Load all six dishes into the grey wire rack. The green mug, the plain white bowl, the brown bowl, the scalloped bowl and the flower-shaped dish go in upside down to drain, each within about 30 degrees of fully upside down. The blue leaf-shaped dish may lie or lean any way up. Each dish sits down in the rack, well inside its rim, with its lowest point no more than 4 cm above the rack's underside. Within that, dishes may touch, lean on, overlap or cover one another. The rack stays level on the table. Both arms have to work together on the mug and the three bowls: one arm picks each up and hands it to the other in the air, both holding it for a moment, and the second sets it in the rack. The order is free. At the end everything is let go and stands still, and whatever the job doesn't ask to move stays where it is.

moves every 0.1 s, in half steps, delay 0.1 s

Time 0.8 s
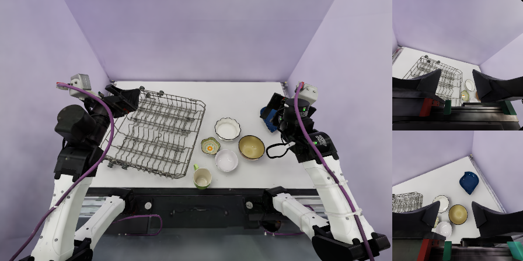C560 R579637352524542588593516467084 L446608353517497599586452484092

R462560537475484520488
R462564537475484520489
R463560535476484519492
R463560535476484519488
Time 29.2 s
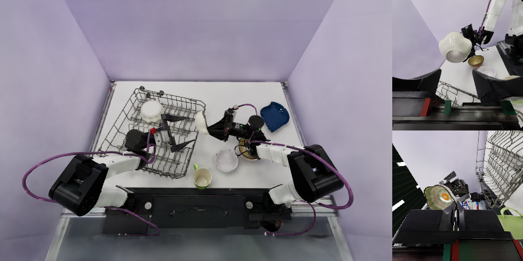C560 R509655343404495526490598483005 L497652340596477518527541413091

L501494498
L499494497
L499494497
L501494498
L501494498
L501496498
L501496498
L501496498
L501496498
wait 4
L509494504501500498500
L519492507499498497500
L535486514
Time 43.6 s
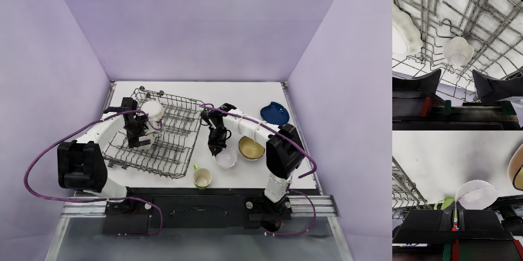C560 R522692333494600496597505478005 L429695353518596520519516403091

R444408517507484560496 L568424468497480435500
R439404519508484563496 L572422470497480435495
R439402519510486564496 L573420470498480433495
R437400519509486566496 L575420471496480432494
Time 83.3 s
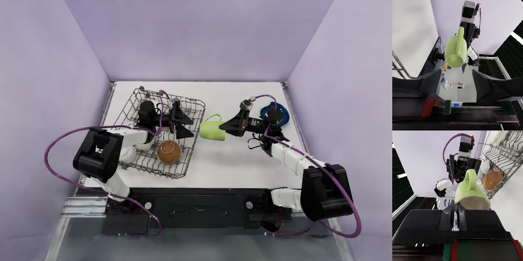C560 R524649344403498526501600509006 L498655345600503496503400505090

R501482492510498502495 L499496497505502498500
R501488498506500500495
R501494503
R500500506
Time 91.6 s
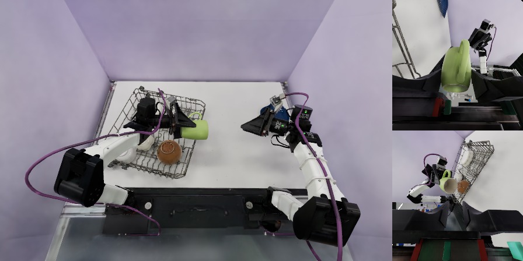C560 R549652345415522548541585533038 L498656344595526516527404498079

R554572514507508443500 L407522473508496552490
R555570519507508443500 L405516468508500552490
R556566521505508442500 L405516464506504552490
R555564523503508441500 L404518459502508552490
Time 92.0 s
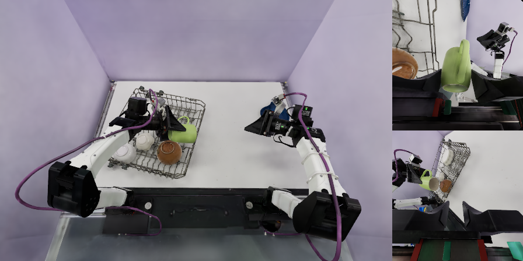C560 R556661349427541555564569534038 L485661343585548523550413498079

R556562526501506441500 L406518455500512551490
R556558528501506441500 L405516453498514551490
R553558529499504440495 L405514451497516548490
R555558530499504440495 L403514450494516549490
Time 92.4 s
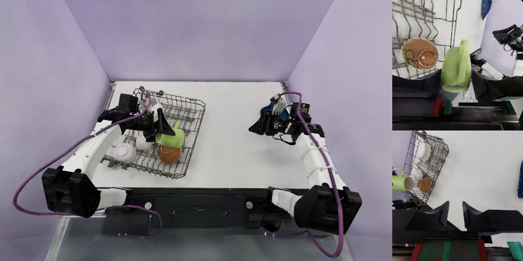C560 R565669354445559559583547530038 L472665341571567523569428496079

R556554532498504439500 L405516451492518548490
R558552533498506439500 L405518453490518548490
R560548538499506440500 L406522455488520547490
R562544541502506439500 L405528457486520548490
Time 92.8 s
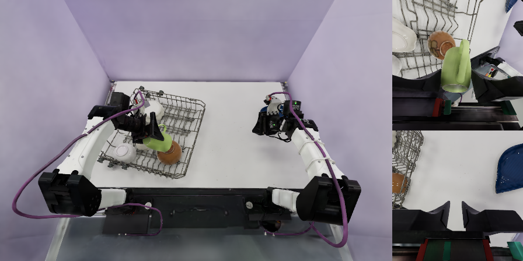C560 R572678357465574557593523527034 L459668337555581521584446493079

R564542546502504439500 L412536462484520547490
R562538550502504439500 L416542463484520547490
R562536551502504439500 L432550470484520547490
R561534553504504439500 L444556472484520547490
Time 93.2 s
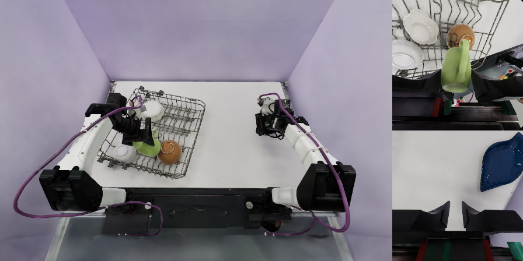C560 R580686362488583555597497525034 L447674335536592517593465489079

R561534553504506439500 L459562472480520548490
R561532553504506439500 L472564472480520548490
R555532551504506439500 L479552477480518546490
R550528549504506444500 L478540479484514543490
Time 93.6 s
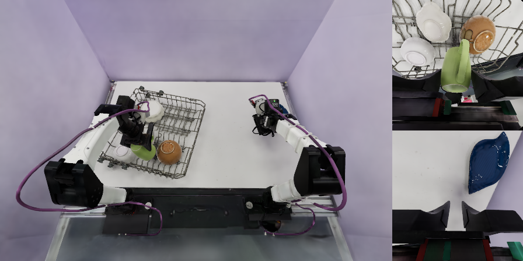C560 R587693367513585552592471525034 L442682334517598511597485482079

R540516541506504455500 L478528479485508535490
R533510536507504460500 L479520477485504528490
R528506532507504464500 L480516475483502521490
R523508530504504467500 L482512474483502517490
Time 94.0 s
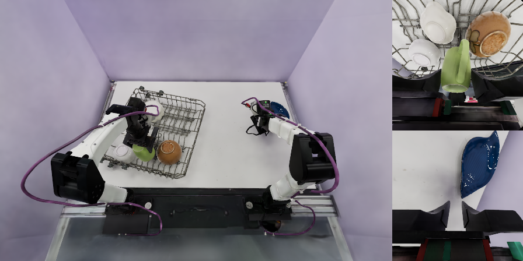C560 R593698372531581550584452524034 L442686335504599510597499477079

R517506524504504474500 L485510473484504515490
R516502521505504481500 L485508471484504513490
R513498522508502486500 L488506470485502511490
R511502521507502488500 L488506470484502509490
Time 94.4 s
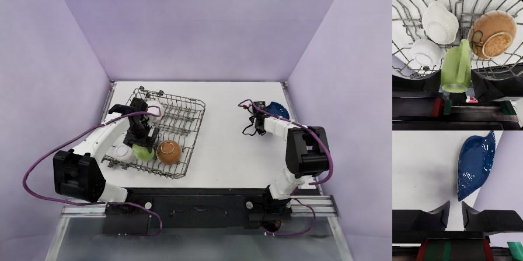C560 R595701374541577549578443524034 L441687335500600510597502476079

R508504518505502491500 L488506470485502507490
R507504515505502493500 L488504470485502507490
R505500515506500496500 L491502473485502505490
R503498514505500498500 L491500477488502504490
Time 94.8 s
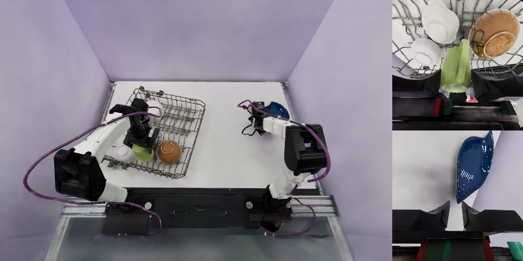C560 R596702375543575549577440524034 L440688334498600508597503477079

R502496511 L496500483493502502490
R503498508 L498498493
R503498508
R502500507
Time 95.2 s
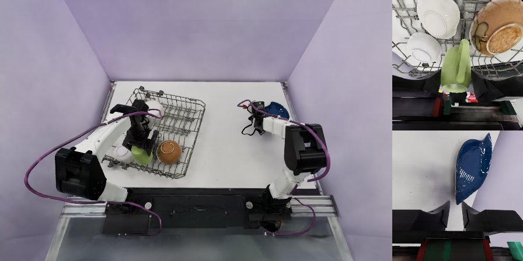C560 R596702376544575550576440524034 L440688332497600503597504476079

R502500505
R503500503
R504498501
hold
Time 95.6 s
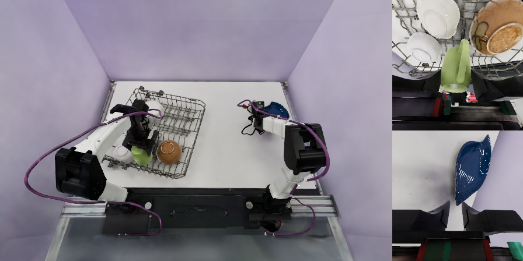C560 R596702377544574551576439523034 L440688332497600503597504476079

hold
hold
R499502513 L502508501
R499504525 L503520499
R506516534 L504538500
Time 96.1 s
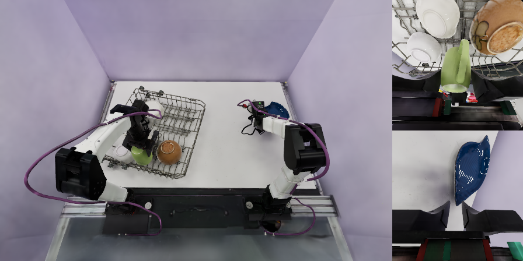C560 R596702378544574551576439522034 L440689331497600502597504476079

R512526535498498499500 L507550505
R516530525 L506550511507498498490
R516526519 L506546517507498498490
R510518519 L506534517507498498490
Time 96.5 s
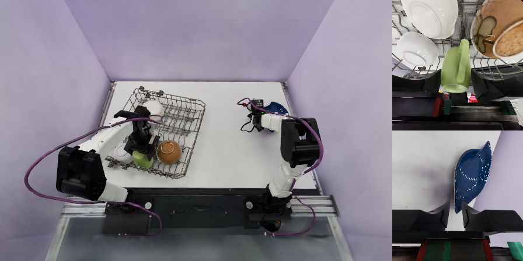C560 R598706382545574550575438523034 L439696329496600501597504475079

R507512520 L506526517505498498490
R505510519503496503500 L507520515
R504512517503496503500 L506514513
R501512513502496505494 L505512510500498500514
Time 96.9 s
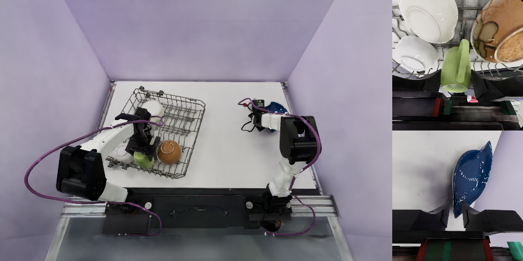C560 R601708384546573550575437523034 L440698330497600503597504475079

R499512515500496504494 L503512508500498500513
R498512512500496504491 L503512508500498500511
R496512511500496506495 L503512508
R495510509500496506489 L502502505
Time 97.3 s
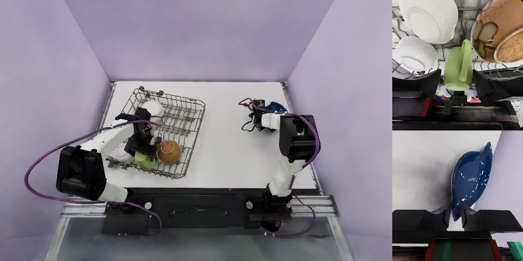C560 R602709386547573551574437522025 L440699330497600504597504475091

R495510509500496506492 L503490503
R495508509500496504478 L502460501
R496506509502496505483 L502432501
R497502507502496505491 L503404503
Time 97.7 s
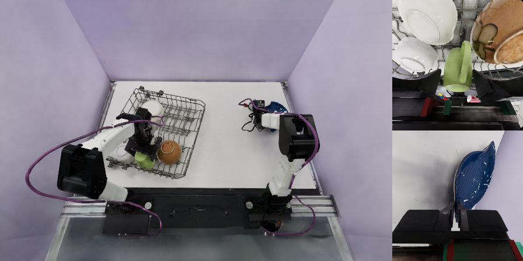C560 R602710386546573550575438523008 L440698330497600503597504474091

R497500507502496505495 L503388499
R495500507503496503495 L500390489
R495490507501496503495 L474400477
R493482506 L451412471
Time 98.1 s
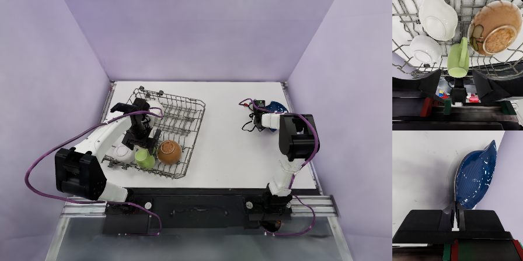C560 R602711386545574550575438523006 L441685333497600505597504474091

R493476506 L440426466
R483450506 L422438468
R473424503504494501495 L417450470
R471416502504496501495 L426460474
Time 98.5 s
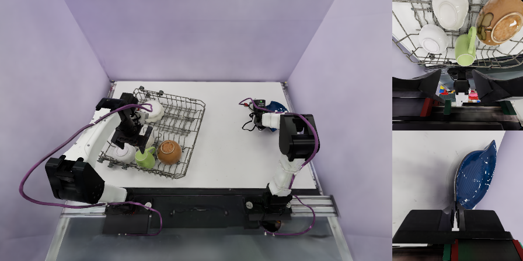C560 R602710386545575549576439524006 L432677330497600503597504478091

R452402501510492502495 L437466480501506498500
R438388506519490501495 L450468485503510499500
R429378511528488500495 L451470488504508500500
R445388515530492501495 L463472490505506498500
